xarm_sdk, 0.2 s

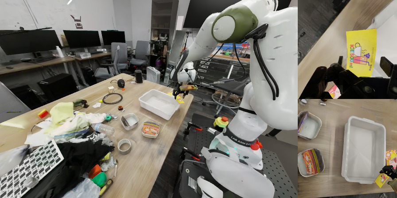R 376 -315 115, 0 0 -100, 79 61 0, 74. Camera 276 507 657, 37 -72 -59, -87 -48 3
arm.set_servo_cartesian([376.3, -314.8, 115.4, -179.9, 0.1, 127.7])
arm.set_gripper_position(758)

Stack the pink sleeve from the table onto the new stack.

arm.set_servo_cartesian([386.4, -335.6, 135.1, -179.8, -0.1, 127.7])
arm.set_gripper_position(756)
